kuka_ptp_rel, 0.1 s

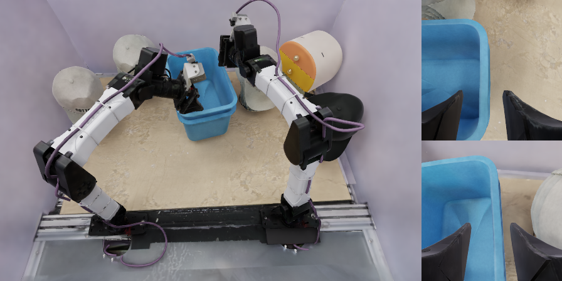R joints 22 107 103 -18 6 13, 526 -103 299, 89 24 -39, 19 -97 -17, 46. L joints -32 92 94 -39 37 29, 318 -2 300, 21 -84 -49, -98 -20 -6, 46. Camera -171 -28 893, 50 -1 -87, -4 -100 -1

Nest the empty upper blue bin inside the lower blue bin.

END
